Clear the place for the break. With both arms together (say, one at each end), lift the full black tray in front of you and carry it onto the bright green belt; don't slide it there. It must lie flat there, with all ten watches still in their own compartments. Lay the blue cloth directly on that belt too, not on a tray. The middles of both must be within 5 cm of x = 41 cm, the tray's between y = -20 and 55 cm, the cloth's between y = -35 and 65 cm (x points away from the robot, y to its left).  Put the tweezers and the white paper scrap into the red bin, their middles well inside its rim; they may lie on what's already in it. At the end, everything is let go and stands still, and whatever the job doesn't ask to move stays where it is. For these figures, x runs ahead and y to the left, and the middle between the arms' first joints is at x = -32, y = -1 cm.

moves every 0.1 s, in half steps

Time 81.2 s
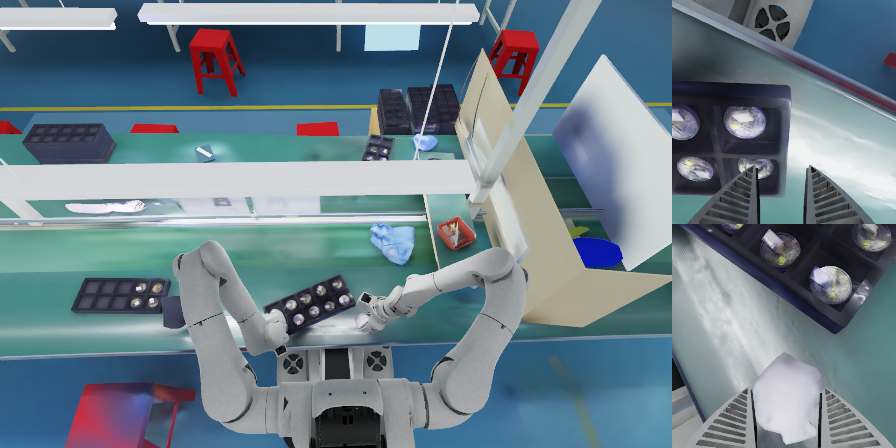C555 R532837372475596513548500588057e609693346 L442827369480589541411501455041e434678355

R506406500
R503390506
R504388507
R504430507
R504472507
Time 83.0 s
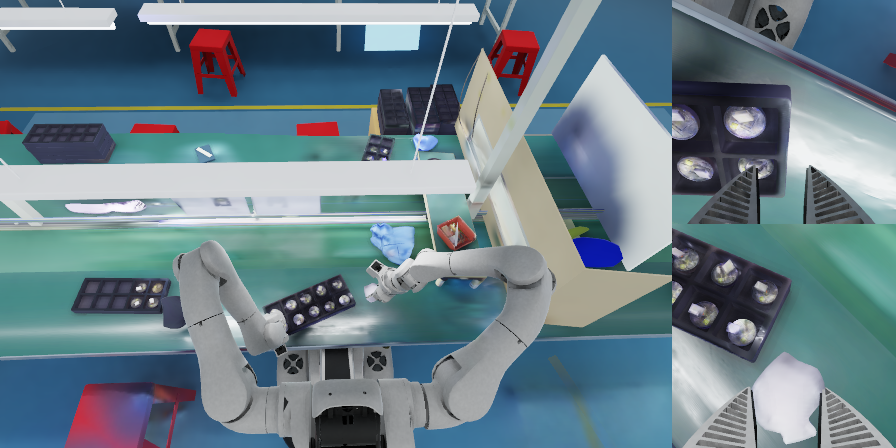C555 R542812397481594528570494571056e614681339 L442827369480589541411501455041e434678355

R619450714523576503490e513522493
R656440712524584504490e513524493
R690434692523590506490e514524492
R710430661520590506490e514524492
R718430624517588506490e513524490
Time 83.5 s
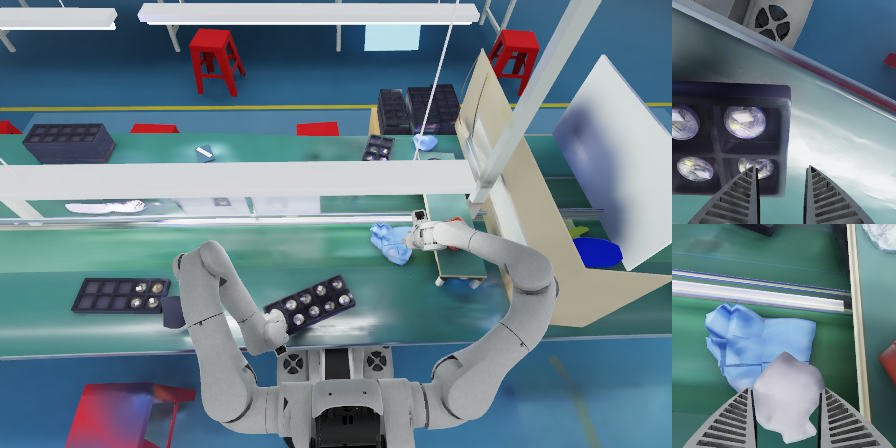C555 R585796444507587549600490502056e617685337 L442827369480589541411501455041e434678355

R714440581514584509490e513522490
R693448548510574510490e513518490
R664458524507562510490e509516492
R624472506504546507490e507514493
R576486501504528504490e504510496
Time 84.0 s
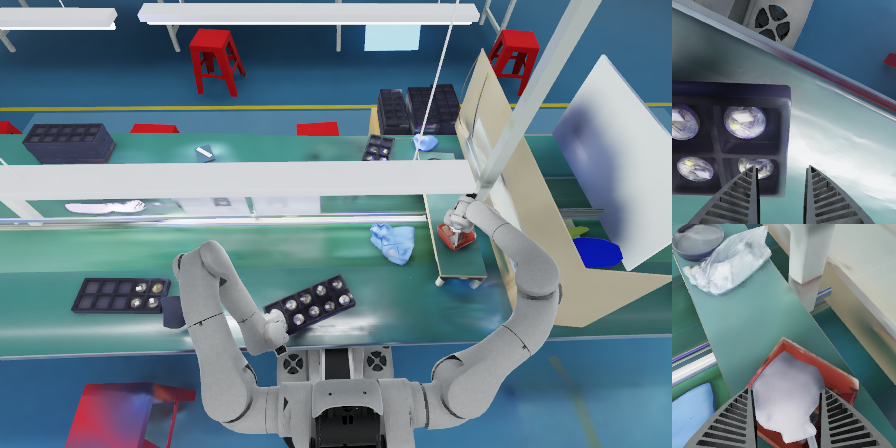C555 R624784452527585546587500450056e619689335 L442827369480589541411501455041e434678355

R534496500501512501490e503504497
R511502500
R504504499
R499504499
hold
hold
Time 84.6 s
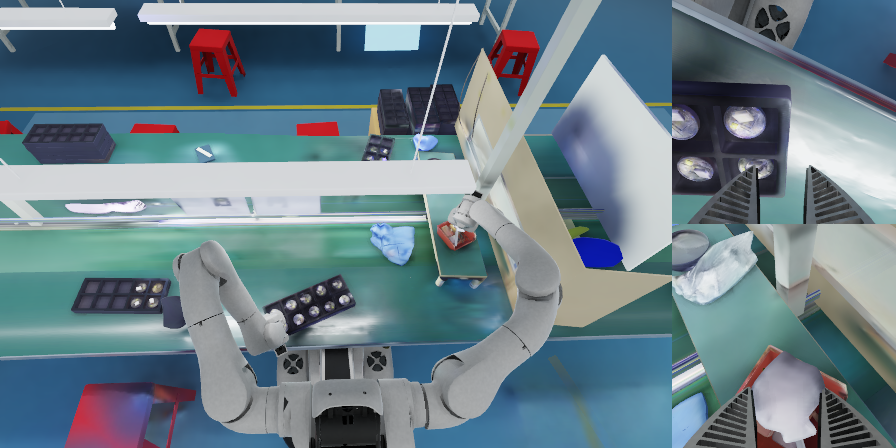C555 R627784452528585545585500447056e620690335 L442827369480589541411501455041e434678355

hold
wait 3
R500518500
R499538501
R499546501
R501544501501498499490
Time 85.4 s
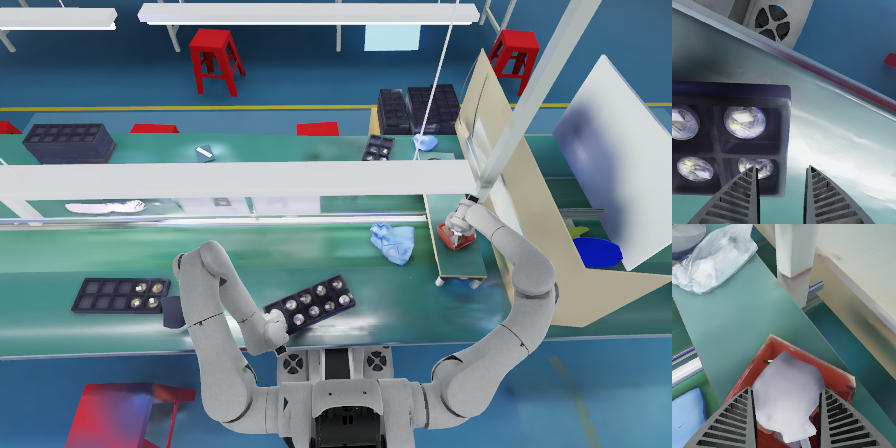C555 R626791452527585545585500447056e619692336 L442827369480589541411501455041e434678355

R504536501
R504532499
R506528500
R504526501
R504516501501500499521
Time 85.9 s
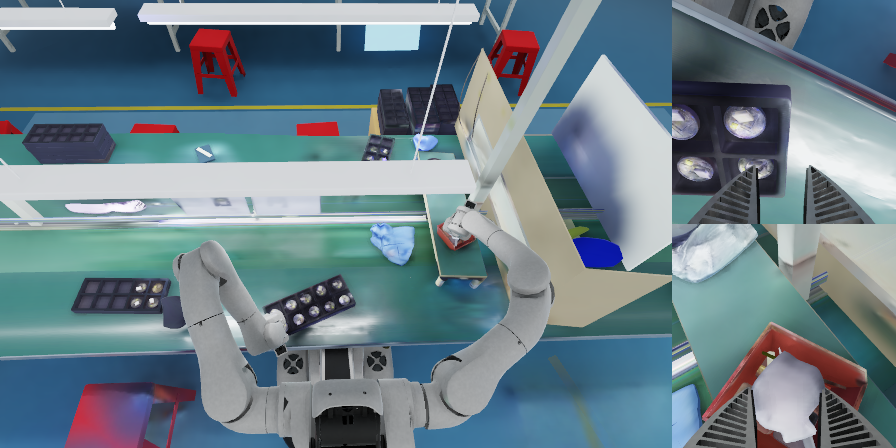C555 R626798452527585545585501448056e619695336 L442827369480589541411501455041e434678355

R506506500501500499521
R506500500500500500519
R506500500
hold
hold
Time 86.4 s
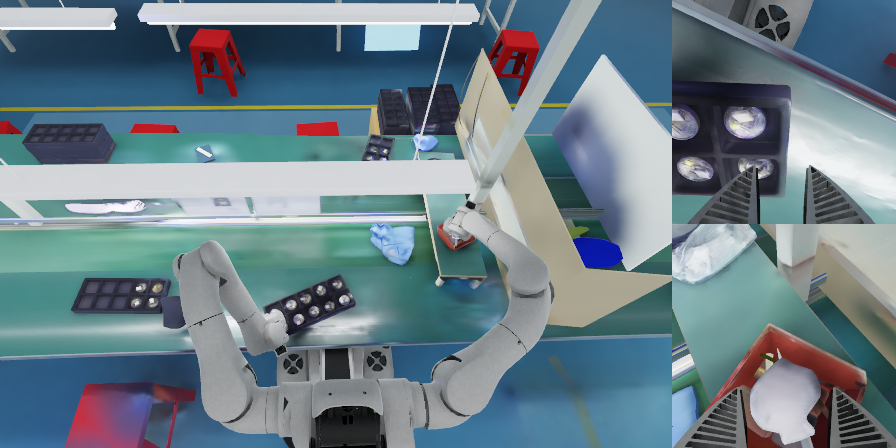C555 R626798453527585546585501448074e619695336 L442827369480589541411501455041e434678355

hold
R500474500
R499446499
R479424490501500499483
R458416480501500499483
R446416477501500501475
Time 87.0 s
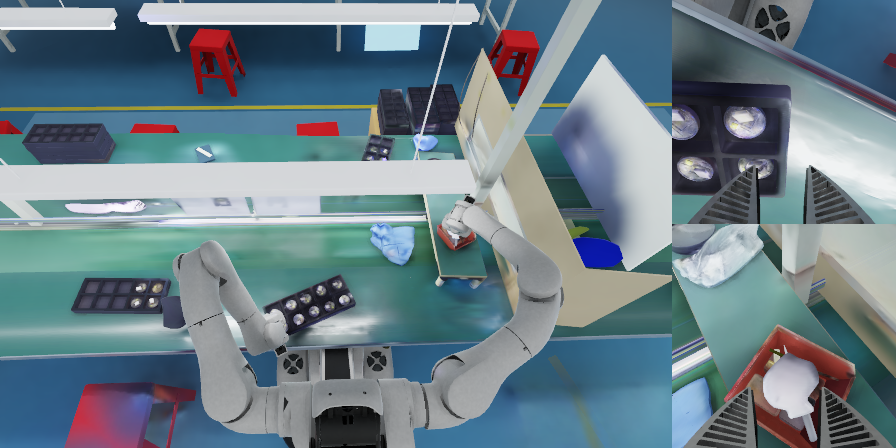C555 R621786448528585544586499448051e621689334 L442827369480589541411501455041e434678355

R448416478504502501484e504448482
R469444491504502501493e500460489
R489464508
R500486508
R501494504
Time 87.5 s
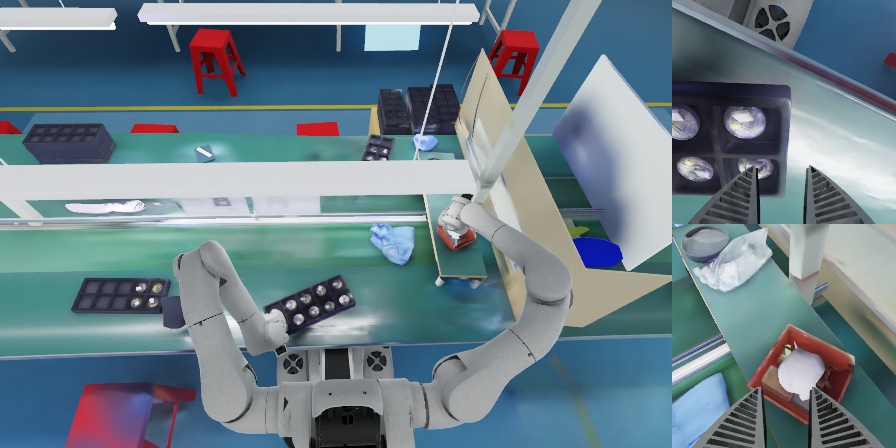C555 R615778446527585545585500448039e621683331 L442827369480589541411501455041e434678355

R501494504
R501496504
R501496501
hold
hold
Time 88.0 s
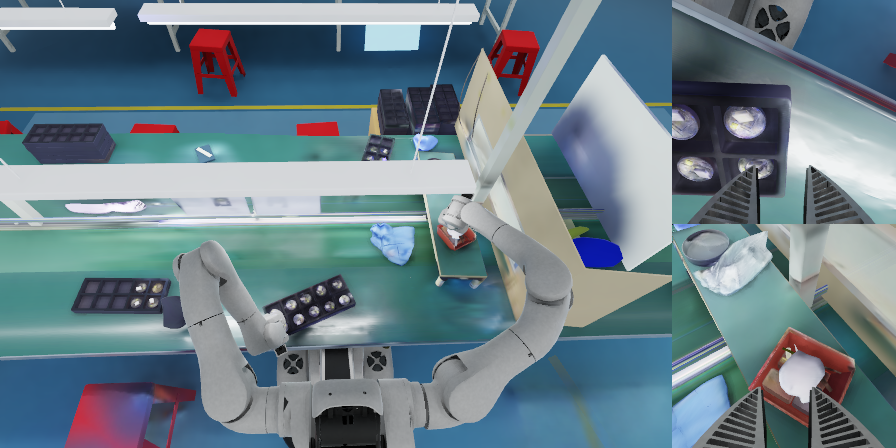C555 R615777447528585545585500448039e621683332 L442827369480589541411501455041e434678355

hold
hold
R484514498499494496500e497502506
R441548494496478490500e489506517
R378596482493456484500e479516532
R311638456490436482500e469526545
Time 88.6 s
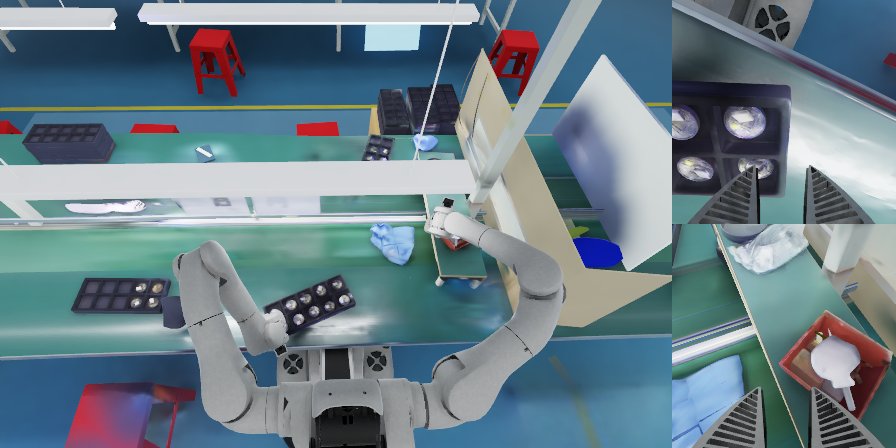C555 R599788445525583549594492466039e618685335 L442827369480589541411501455041e434678355

R257668414487422487500e460536553
R336612431490450496500e474526534
R324610398490448501500e471530534
R265622350490430507500e463540539
R328596369487452507500e473532530
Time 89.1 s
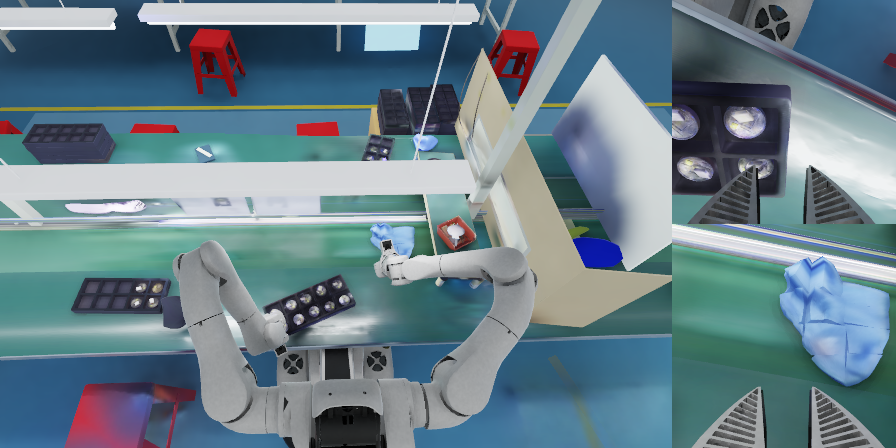C555 R549817420499587550597490520039e611692345 L442827369480589541411501455041e434678355

R350574362486458511500e476532524
R340560352489454514500e474532522
R367548362489462514500e477528520
R441520435494484506500e489514508
R485506482
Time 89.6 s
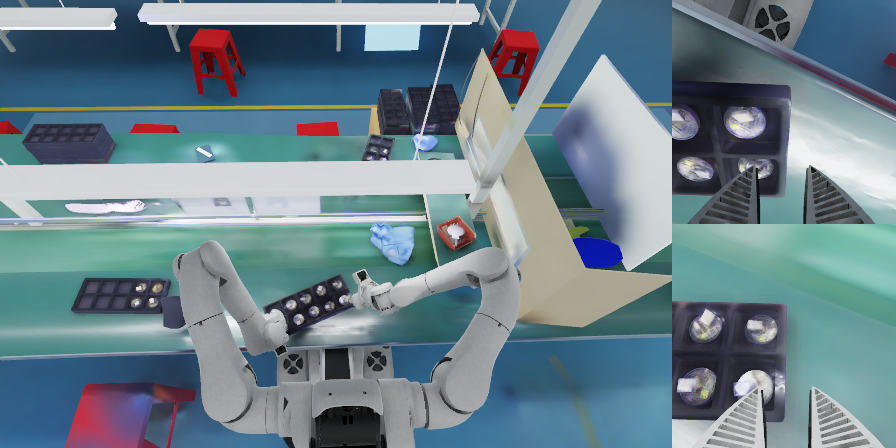C555 R523827396480589541590500544039e606698349 L442827369480589541411501455041e434678355

R496502496
R499504496
R497504497
R497502497
hold
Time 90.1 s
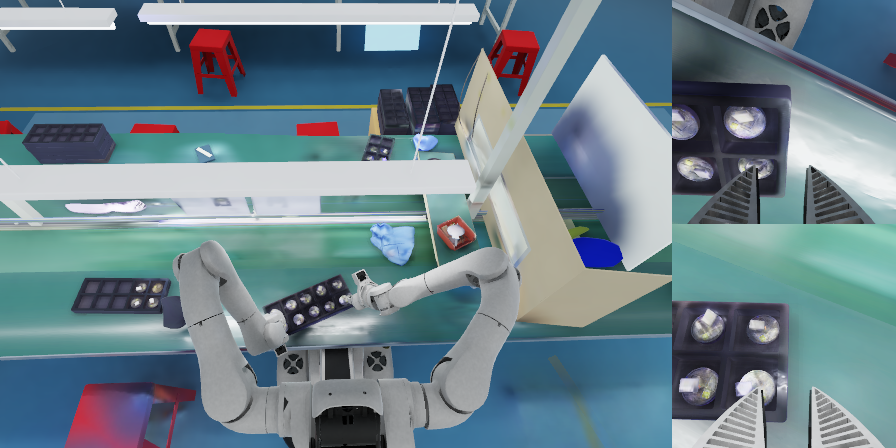C555 R522827396480589541590500545039e606698349 L442827369480589541411501455041e434678355

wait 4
R497502506 L496504507
R494506508500502500500 L493506513
R493508510499502501493 L493508516500502500493
R494510508499504501493 L494506520500504500493
R494510511500504500492 L494506520500504500494
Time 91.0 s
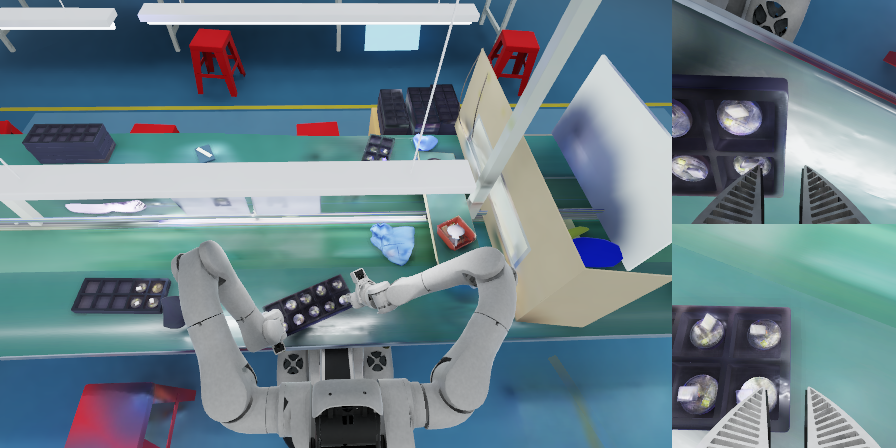C555 R521829398480589541590500544031e604699350 L440829372480589541410500456033e434678355

R496510510 L494504520
R494508511501504501495 L494504520500502500495
R493508513 L494506520
R494512511 L494506520501504499495
R496512510 L494508517
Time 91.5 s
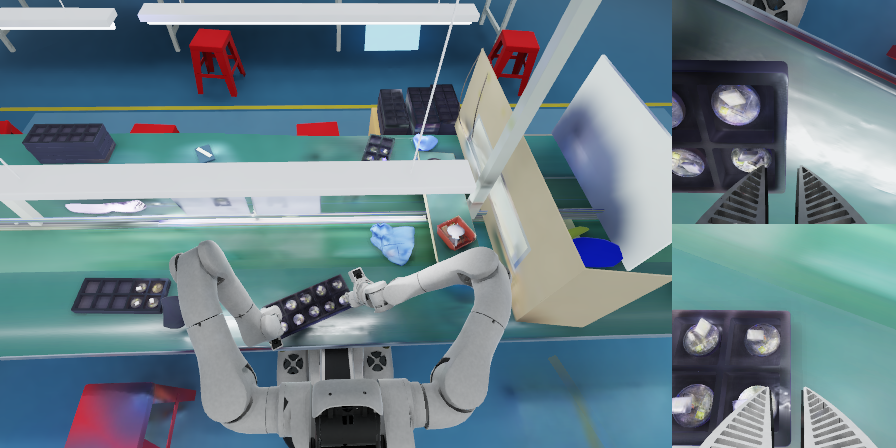C555 R520831400481589541590500543025e602702351 L438831376481589541409500458025e433677355

R497514506 L496512513
R497514506 L499514510
R499514504 L497518503
R497510506 L500516503
R497508506 L500514500
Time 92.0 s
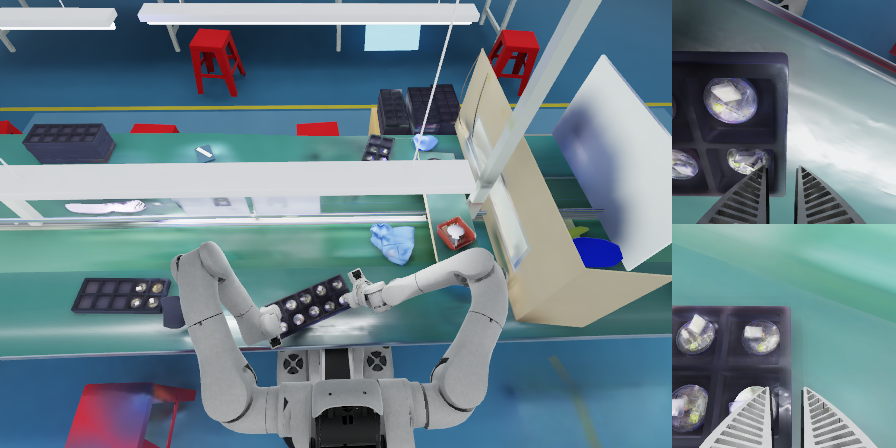C555 R519835400481589541591500542025e601704352 L437834377481589542409500458024e433680355

R497508506 L501512501
R496508504 L501512501
R497506503 L503512503
R499504504 L504510501
R499502504 L504504501
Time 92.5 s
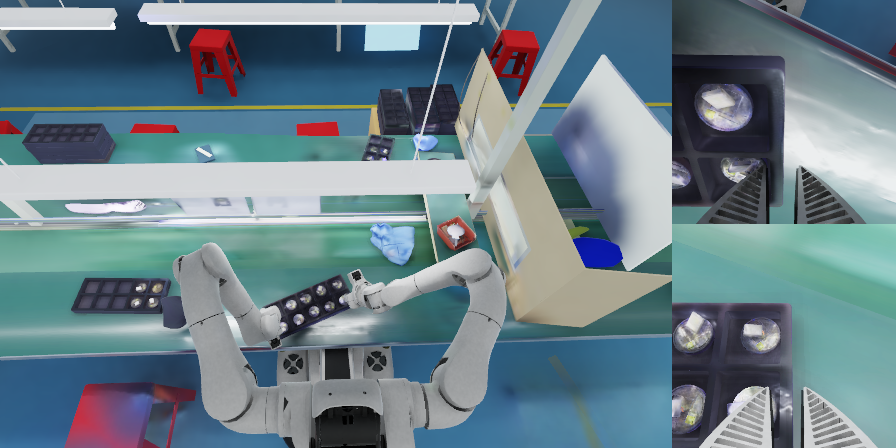C555 R519837400481589541591500542025e601705352 L437836377481589541409500458024e433682356

R499500504 L506502503
R499498504 L506500503
R499498504 L506500503
R499498504 L506500503
L506500503
L506500503
L506500503
L506500503
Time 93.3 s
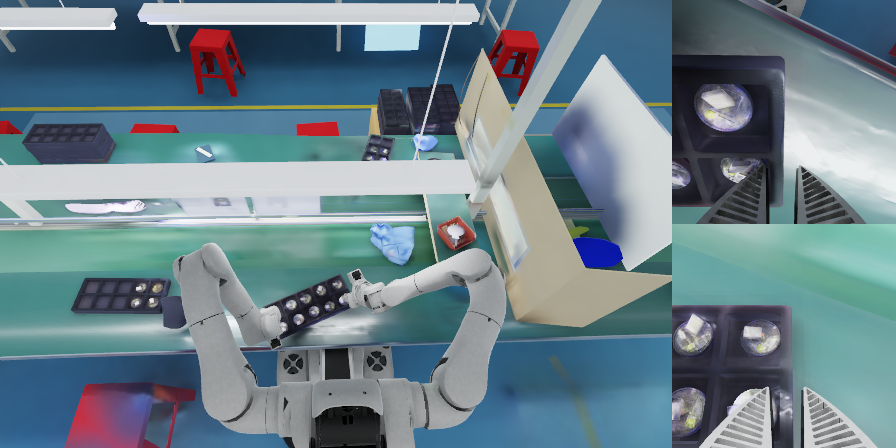C555 R519837401481589541591500542025e600705352 L437836377481589541409500458024e433682356

R500500500500502500475 L506500503500502500477
R500500500500502500475 L506500503500502500477
R503502500499500499490 L500500500500500500491
R503500500499500499490 L500500500500500500491
R500500500500500500490 L500500500500500500491
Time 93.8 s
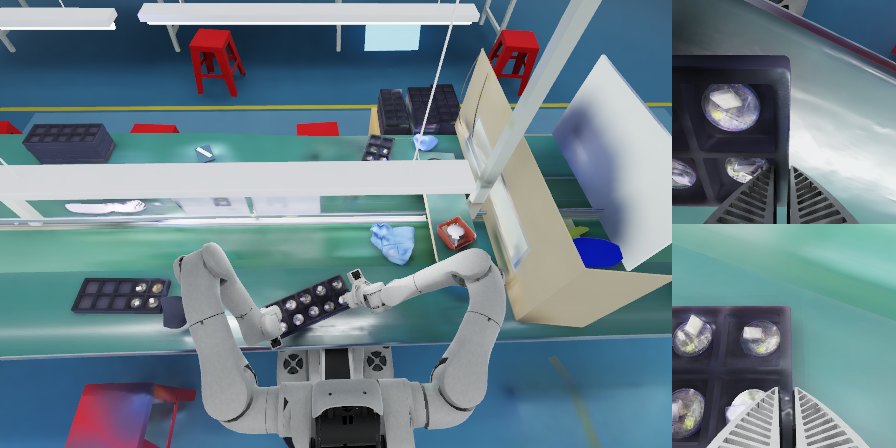C555 R519837401481589541591500542010e600705352 L437836378481589542409500458010e434681356

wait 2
R501486501 L500486503
R503470503 L500472506
R501456516500502500491 L500456523500502500491
R498448530 L495450541
R498458541500506500491 L493458561501506501491
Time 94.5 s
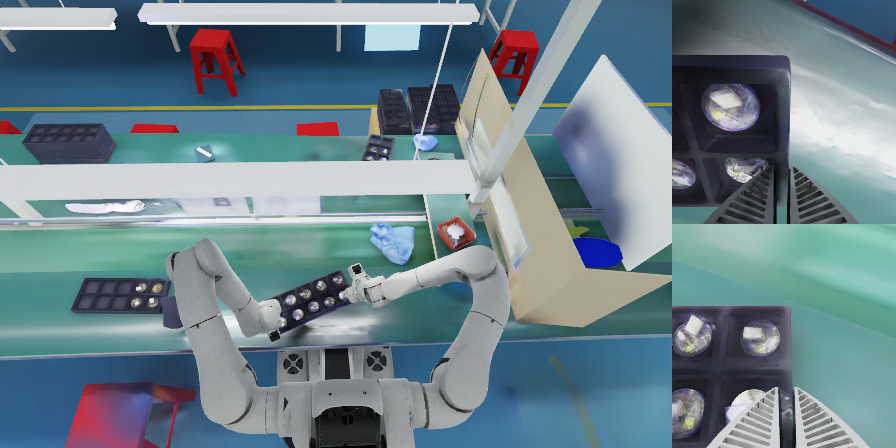C555 R519829404481589541592501540010e601701352 L437829382482589541408500460010e433673353

R498470547500508500491 L491470573503510500491
R500484531 L493482549503506500491
R500492531501506499490 L494492551501506501491
R501500535501510499491 L494498565500510500491e486496494
R501500530501508499491 L495496555500508500491e477498494
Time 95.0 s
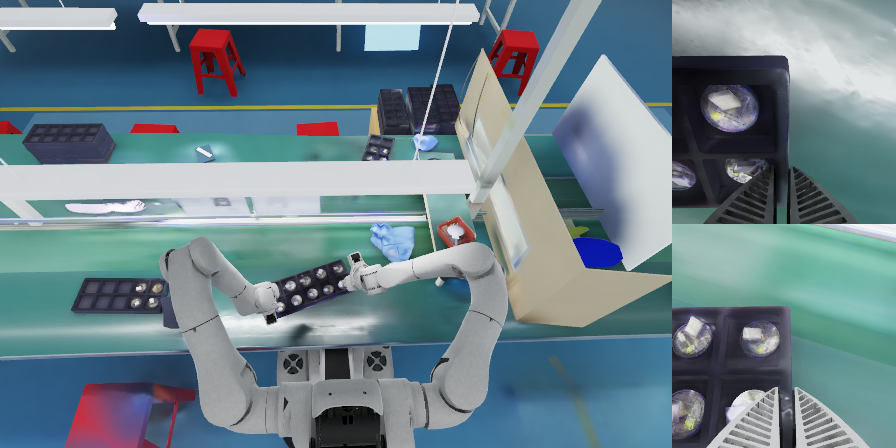C555 R519826414484589543594500534010e598700354 L436826397485589543406500467010e432668351

R500502525500506500490 L493498552500506500491
R500502534499508499490 L492498566501508499491
R500502525499508499491 L493498552501506499491
R501506524499508499491 L495500552500508500491e477512497
R501506530499508499491 L494502565500510500491e473518498
